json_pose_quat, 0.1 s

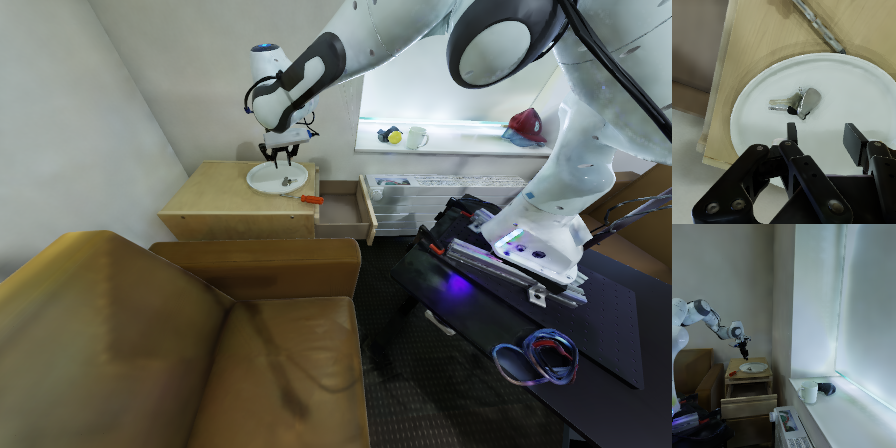R 722 303 306, 19 -9 -98, 31 95 -3, 44. Camera 105 628 682, 48 -50 -72, -69 -73 5
{"arm": {"position": [0.722, 0.303, 0.306], "rotation": [0.101, 0.155, 0.982, -0.029], "gripper": 0.044}}

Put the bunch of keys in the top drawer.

{"arm": {"position": [0.723, 0.307, 0.304], "rotation": [0.098, 0.151, 0.983, -0.035]}}
